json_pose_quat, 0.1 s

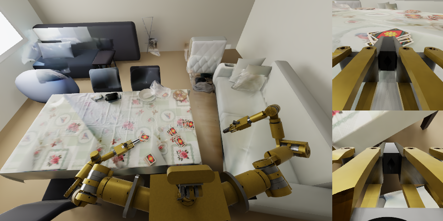R 430 -441 182, 12 47 -88, 88 -47 -13, 0. L 463 341 16, 56 -80 -20, -82 -57 0, 0. Camera -111 80 1201, 62 -2 -79, -4 -100 -1
{"right": {"position": [0.430, -0.441, 0.182], "rotation": [0.178, -0.838, -0.485, -0.175], "gripper": 0.000}, "left": {"position": [0.463, 0.341, 0.016], "rotation": [0.291, 0.689, -0.358, 0.559], "gripper": 0.000}}

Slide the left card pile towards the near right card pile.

{"right": {"position": [0.430, -0.441, 0.183]}, "left": {"position": [0.460, 0.329, 0.015], "rotation": [0.294, 0.689, -0.359, 0.556]}}
